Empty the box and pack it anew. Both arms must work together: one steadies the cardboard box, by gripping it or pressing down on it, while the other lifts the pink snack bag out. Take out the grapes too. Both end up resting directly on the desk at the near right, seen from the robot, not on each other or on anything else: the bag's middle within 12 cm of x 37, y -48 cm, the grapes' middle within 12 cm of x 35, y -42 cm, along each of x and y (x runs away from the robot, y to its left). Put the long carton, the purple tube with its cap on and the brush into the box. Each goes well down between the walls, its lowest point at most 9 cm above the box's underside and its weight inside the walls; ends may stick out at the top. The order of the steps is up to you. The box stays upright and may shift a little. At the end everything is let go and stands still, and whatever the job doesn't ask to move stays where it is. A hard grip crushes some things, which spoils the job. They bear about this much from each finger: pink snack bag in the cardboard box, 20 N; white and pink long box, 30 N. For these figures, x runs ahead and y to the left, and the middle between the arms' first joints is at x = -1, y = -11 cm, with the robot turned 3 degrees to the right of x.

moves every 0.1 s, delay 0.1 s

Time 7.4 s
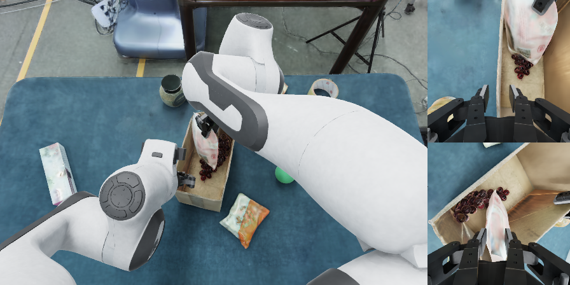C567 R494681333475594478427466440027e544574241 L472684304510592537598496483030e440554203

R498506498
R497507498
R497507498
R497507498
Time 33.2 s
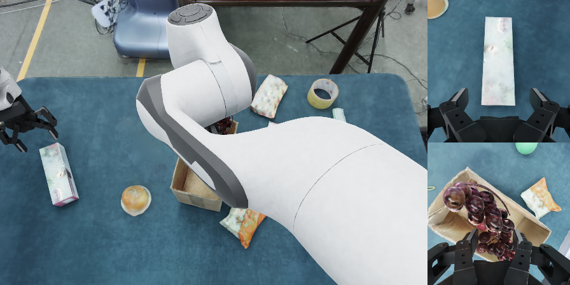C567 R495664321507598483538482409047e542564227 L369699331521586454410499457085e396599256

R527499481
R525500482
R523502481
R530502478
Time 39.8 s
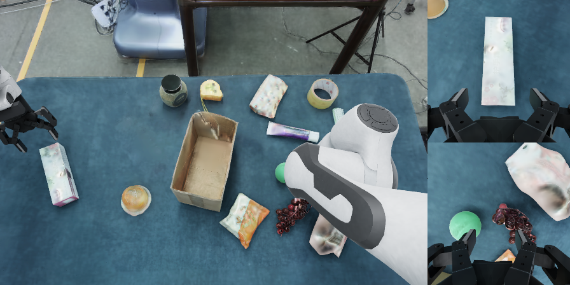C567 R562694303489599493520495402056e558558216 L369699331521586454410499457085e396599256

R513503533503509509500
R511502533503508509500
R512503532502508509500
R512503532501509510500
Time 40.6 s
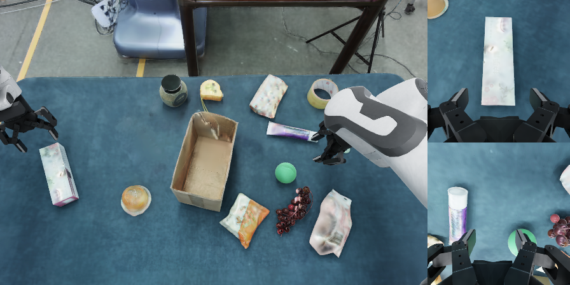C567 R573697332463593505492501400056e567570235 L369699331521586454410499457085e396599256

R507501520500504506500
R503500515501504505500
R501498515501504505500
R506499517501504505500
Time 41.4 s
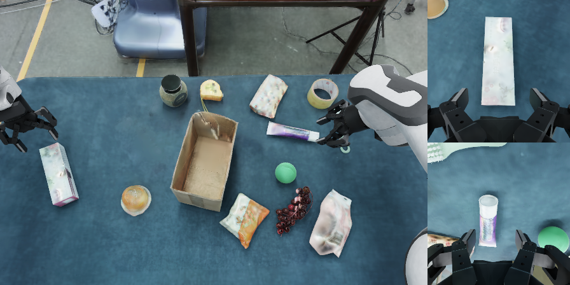C567 R577699342454588509483501402056e573578242 L369699331521586454410499457085e396599256

R502498508500502503500
R502499507500502503500
R501498507
R500498505
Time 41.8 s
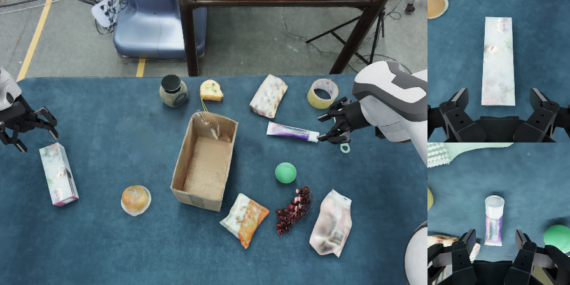C567 R578699345452587510480500402056e574579243 L369699331521586454410499457085e396599256

R499498502
R499498500
hold
hold
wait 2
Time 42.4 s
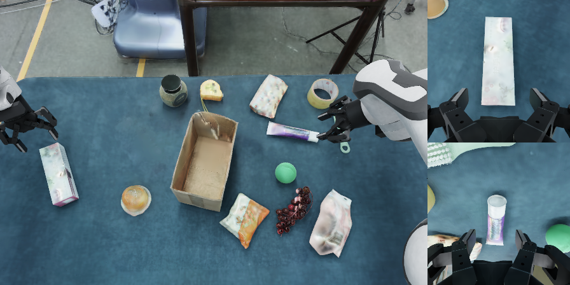C567 R578699345452587510480500402056e575580244 L369699331521586454410499457085e396599256

hold
hold
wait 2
R493512502500501500500
R486524505500502500500
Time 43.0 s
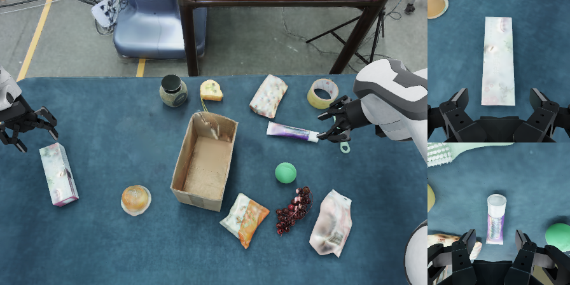C567 R576700346451587510479499402056e575582245 L369699331521586454410499457085e396599256

R481534507500503500500
R482533507500503500500
R488521505
R493514504
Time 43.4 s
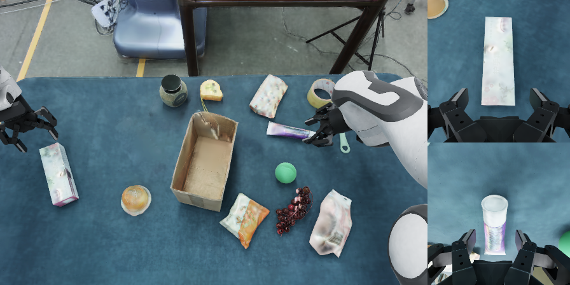C567 R570711347451587511476499403056e574585249 L369699331521586454410499457085e396599256

R495511504
R494513504
R496509503501501500460
R499503502501501500460
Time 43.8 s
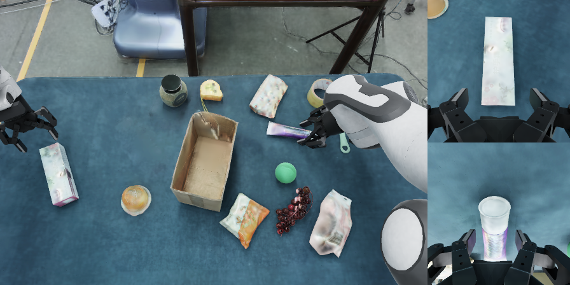C567 R567716348451587511476499403053e574588250 L369699331521586454410499457085e396599256

R501499501501500500460
R500500500500500500460
R499501499500500500465
R499501499500500500470
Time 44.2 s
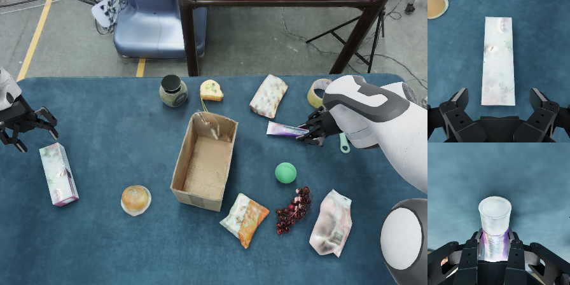C567 R568715348451587512476499403030e574588251 L369699331521586454410499457085e396599256

R499501499500500500470
R499501499500500500470
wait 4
R500490500
R501479499500500499490
R505462499498500492490
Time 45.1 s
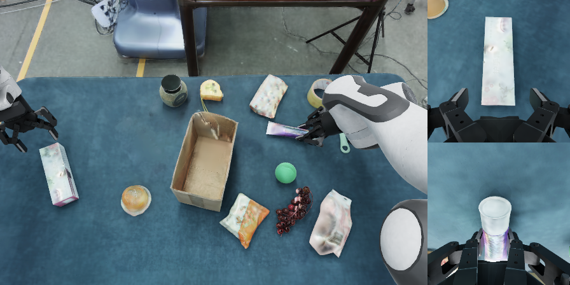C567 R567713348452587512476500403029e572585249 L369699331521586454410499457085e396599256

R508454498496500485490
R507453498494500482490
R507456497494501483490
R509476497496501490490
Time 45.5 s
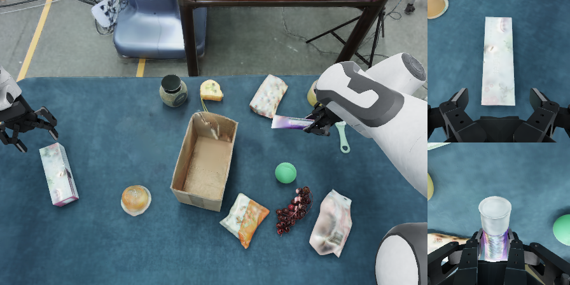C567 R570693347474596506476500403029e565576243 L369699331521586454410499457085e396599256

R506492499499500497490
R503504500
R503502502
R501496503
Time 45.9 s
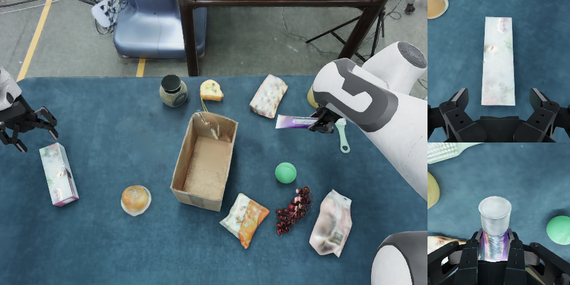C567 R571693347475597506476500403029e563574241 L369699331521586454410499457085e396599256

R501496502
hold
hold
hold
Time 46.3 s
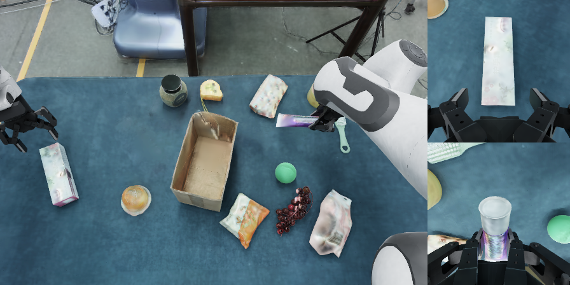C567 R571692347476597506476500403029e561572239 L369699331521586454410499457085e396599256

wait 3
R489486497498500495490
R477472494497500490490
R464458490496500486490
R464457487496500486490
R471460488496500485490
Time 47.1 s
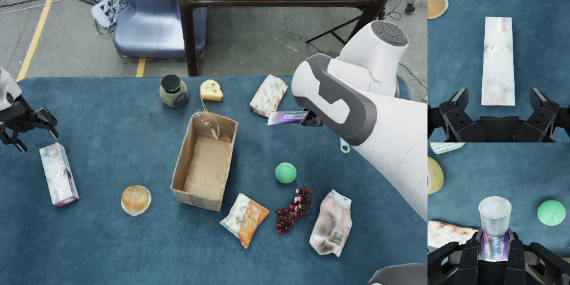C567 R557675343494600501476500403029e554567232 L369699331521586454410499457085e396599256

R471460490496500485490
R467458490496500485490
R467458490496500486490
R469459490496500486490
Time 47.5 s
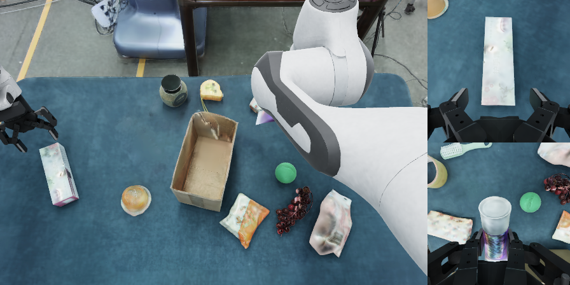C567 R545660339512599498477500403029e548563226 L369699331521586454410499457085e396599256

R468460490496500485490
R468469492496500487490
R469479493497500489490
R477487495497500491490
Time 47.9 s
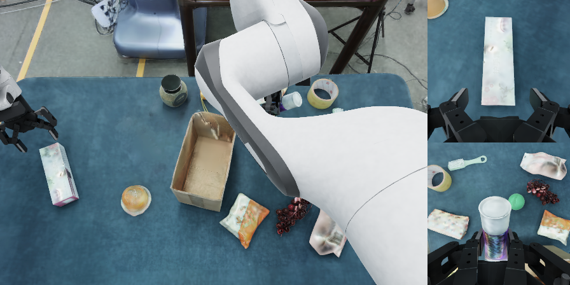C567 R530646334532594493477500403029e542563225 L369699331521586454410499457085e396599256

R473491494497500490490
R468491492497500490490
R472495493498500492490
R473499494498500492490
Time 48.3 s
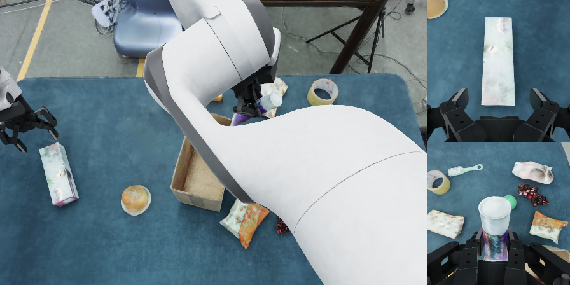C567 R519643331543590490478500403029e536566228 L369699331521586454410499457085e396599256

R474500494497500491490
R472501494497500492490
R474511496498500494490
R481520498499500495490
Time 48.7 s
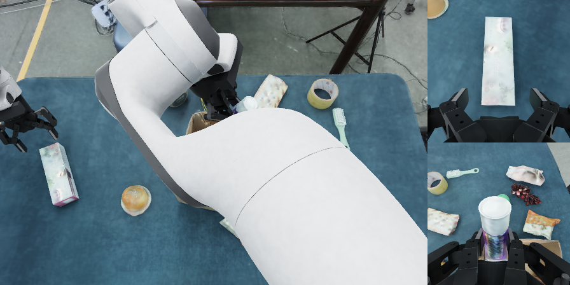C567 R508646328552584487477500403029e529571232 L369699331521586454410499457085e396599256

R485521498499500496490
R488525499
R496527501
R499528503
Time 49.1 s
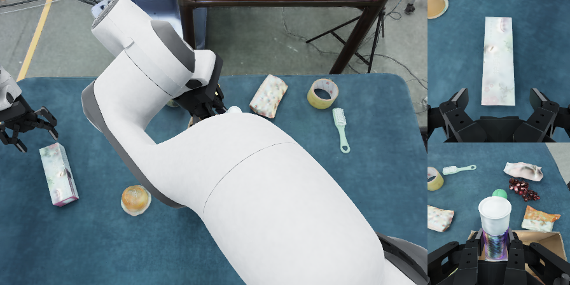C567 R504657327555583487477500403029e526575235 L369699331521586454410499457085e396599256

R496533502
R494532501
R496528500
R497530501
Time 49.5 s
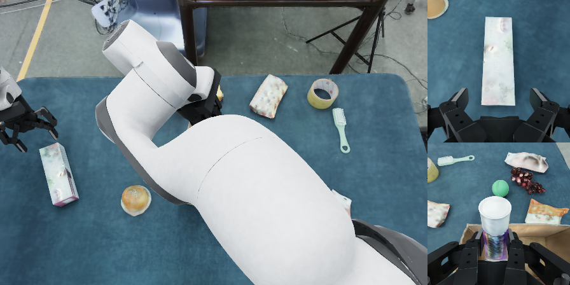C567 R503668327555583487477499403029e524578237 L369699331521586454410499457085e396599256

R496531502
R496530501
R496529501
R496522501
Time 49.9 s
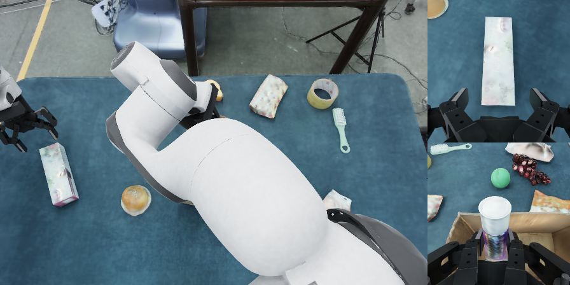C567 R501680328555583487477499403029e523582240 L369699331521586454410499457085e396599256

R497521501
R498518501
R498514501
R498510501
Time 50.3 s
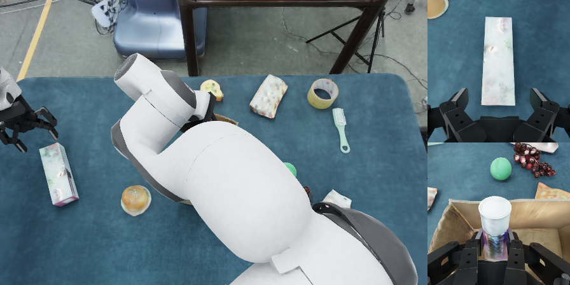C567 R500688328554583487477499403029e521585242 L369699331521586454410499457085e396599256

R499509501
R499507501
R499506501
R499507501
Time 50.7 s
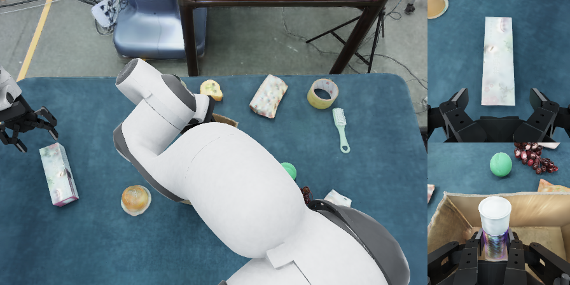C567 R500691328554583487477499403029e521586243 L369699331521586454410499457085e396599256

R499508501
R499508501
R499504501500500500514
R499501501500500500513
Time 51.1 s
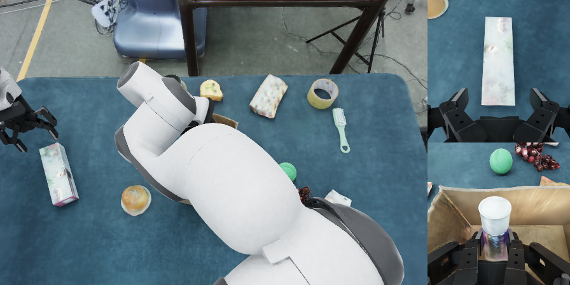C567 R500693328554583487477499403029e520587244 L369699331521586454410499457085e396599256

R499500501500500500513
R500501500500500500507
hold
hold
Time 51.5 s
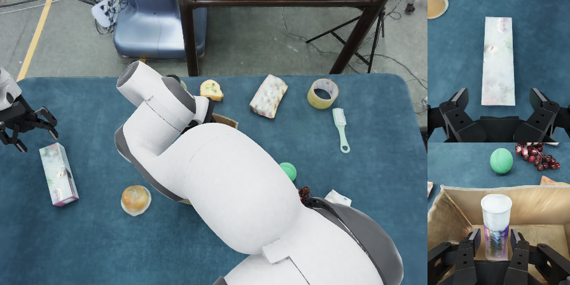C567 R500693328554583487477499403043e520587244 L369699331521586454410499457085e396599256

hold
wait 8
R494486502
R488472503
R484461504
